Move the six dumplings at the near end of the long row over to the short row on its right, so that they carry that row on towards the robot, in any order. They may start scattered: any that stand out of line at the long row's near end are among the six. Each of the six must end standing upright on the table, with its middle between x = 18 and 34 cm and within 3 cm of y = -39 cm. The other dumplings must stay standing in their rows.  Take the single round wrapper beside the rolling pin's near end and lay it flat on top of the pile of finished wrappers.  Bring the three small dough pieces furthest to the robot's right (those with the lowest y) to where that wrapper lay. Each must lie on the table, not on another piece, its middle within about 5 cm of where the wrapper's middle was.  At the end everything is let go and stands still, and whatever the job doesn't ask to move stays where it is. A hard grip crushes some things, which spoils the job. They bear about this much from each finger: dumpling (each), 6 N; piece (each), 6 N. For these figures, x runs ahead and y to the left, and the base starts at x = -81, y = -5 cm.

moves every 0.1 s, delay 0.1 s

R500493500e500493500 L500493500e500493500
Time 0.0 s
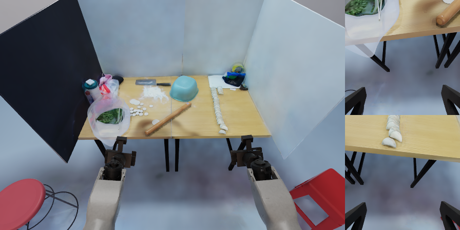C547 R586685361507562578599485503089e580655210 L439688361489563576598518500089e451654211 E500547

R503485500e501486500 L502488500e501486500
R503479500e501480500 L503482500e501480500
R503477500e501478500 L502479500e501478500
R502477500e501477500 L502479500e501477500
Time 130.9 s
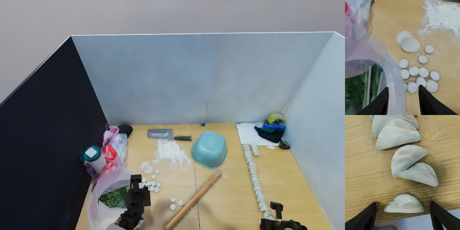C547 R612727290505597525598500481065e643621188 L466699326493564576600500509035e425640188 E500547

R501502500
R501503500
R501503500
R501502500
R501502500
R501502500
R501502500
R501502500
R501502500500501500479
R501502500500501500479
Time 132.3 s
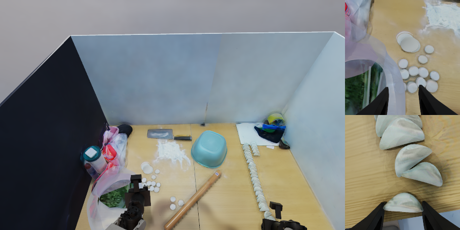C547 R611728290503597525598502480045e643621188 L466699326493564576600500509035e425640188 E500547

R503501500
R503501500
R502498499
R501495499
R500490499
R499486499
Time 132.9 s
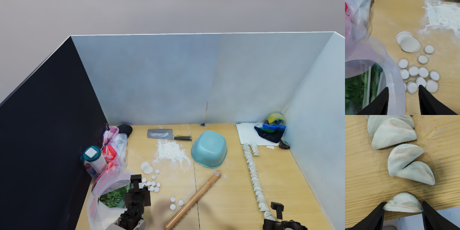C547 R613727289506597525598499479045e644620188 L466699326493564576600500509035e425640188 E500547

R499483500
R500484499
R499488497
R498491497
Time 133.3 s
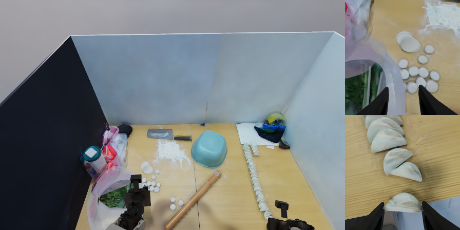C547 R615721289507597525598499479045e647617187 L466699326493564576600500509035e425640188 E500547

R496496498e507495501
R495499499e505497502
R496499501
R495498503
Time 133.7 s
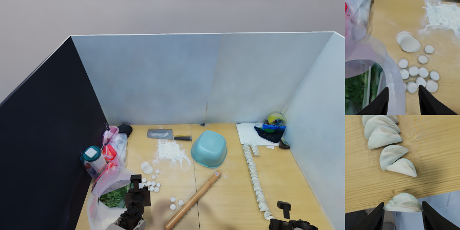C547 R616720288507597524598498479045e648615187 L466699326493564576600500509035e425640188 E500547

R494498503
R495499502
R497500501
hold
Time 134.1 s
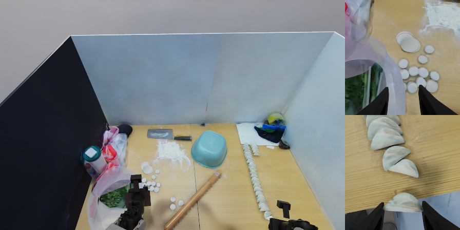C547 R615719288506597525598499479045e649615187 L466699326493564576600500509035e425640188 E500547

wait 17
R501502502
R503502504
R509501513500499500500
R515501521
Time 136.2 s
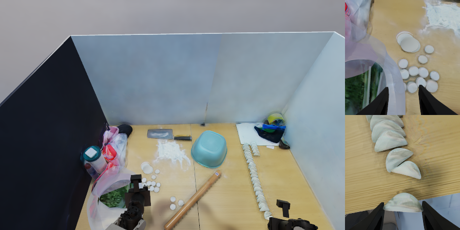C547 R615719290505597525598501480045e649615188 L466699326493564576600500509035e425640188 E500547

R521501530500498499500
R520501535500497499500
R519500535500497499500e507501530
R516500536e506501531
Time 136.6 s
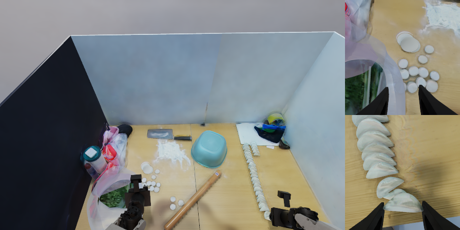C547 R621719300503597525598501482045e650616195 L466699326493564576600500509035e425640188 E500547

R517499538501497499500
R516498541501497499500
R512499541501497499500
R509501540
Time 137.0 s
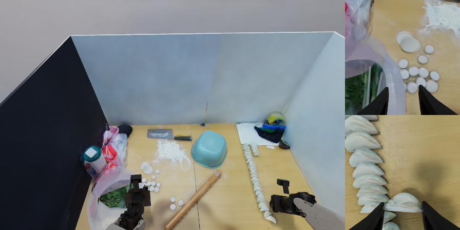C547 R626719313503597525599501486045e651617207 L466699326493564576600500509035e425640188 E500547

R504501538500498500500e498503534
R503501538500497500500e499501537
R505499542501497499500
R510496545501498498500
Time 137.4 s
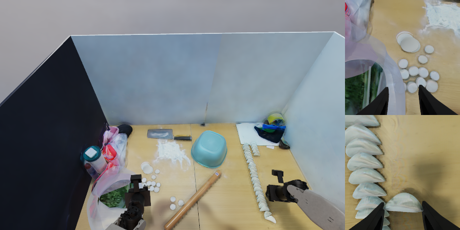C547 R627721325501597524600502491045e649619218 L466699326493564576600500509035e425640188 E500547

R506496545501498499500
R498500541500497501500e492500538
R497502537500497500500e493498537
R503499541
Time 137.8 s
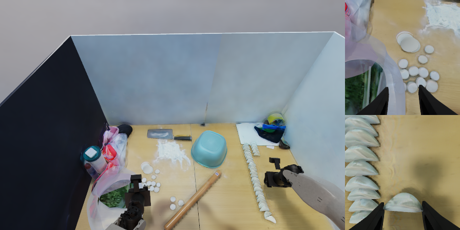C547 R628722341501597524600500495045e645620233 L466699326493564576600500509035e425640188 E500547

R505496547502498499500
R503495544502497500500
R500498536e489496536
R501501529499498499500e490495532
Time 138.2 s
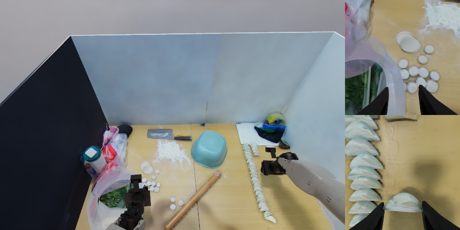C547 R630720356500596527600501498045e641619245 L466699326493564576600500509035e425640188 E500547

R503499527
R502497526
R501498517
R500502511500499500500e498495514
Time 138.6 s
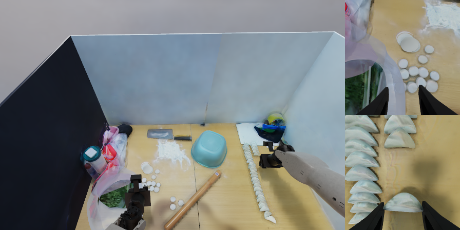C547 R631719365500596526600500499045e638617254 L466699326493564576600500509035e425640188 E500547

R500504507e499494513
R504500510
R504495515501500500500
R502498512
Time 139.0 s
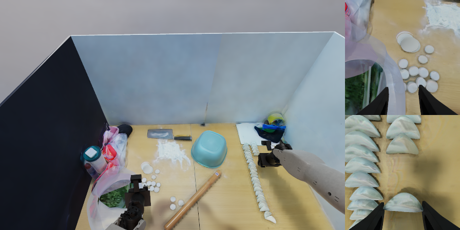C547 R631721367499597525600501500045e636616258 L466699326493564576600500509035e425640188 E500547

R500501508
R497503506500499499500
R498503504e500495508
R499502503e502495507
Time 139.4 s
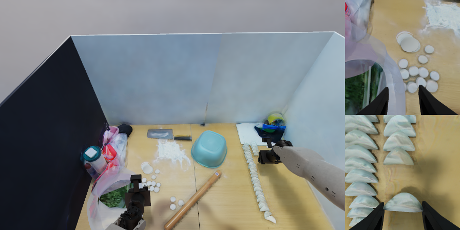C547 R631721369500597525600500501045e635615261 L466699326493564576600500509035e425640188 E500547

R502497506
R505495506
R504499502
R502501500
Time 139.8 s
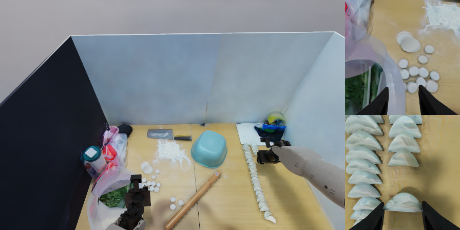C547 R630721370499597525600501501045e635614263 L466699326493564576600500509035e425640188 E500547

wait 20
R501501501
R502501502
R503503504500499501500
R505503507
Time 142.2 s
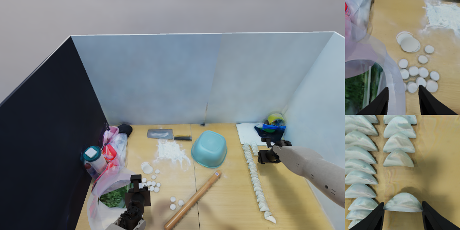C547 R632721371499597525600501501045e635614263 L466699326493564576600500509035e425640188 E500547

R504506509
R501508508
R498508505e494499510
R497508503e496499507
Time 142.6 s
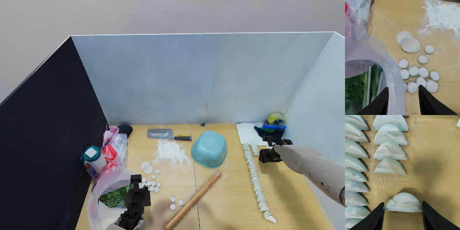C547 R634723373500597525600500501045e633613266 L466699326493564576600500509035e425640188 E500547

R499506504
R500506505
R498506502
R497506501
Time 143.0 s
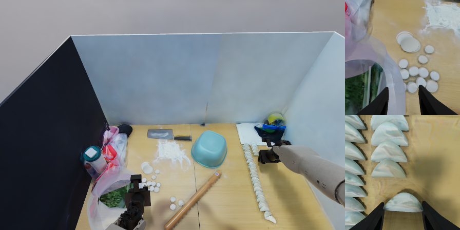C547 R635725373499597526600500501045e631613268 L466699326493564576600500509035e425640188 E500547

R498505500
R498504501
R499503501
R499503501
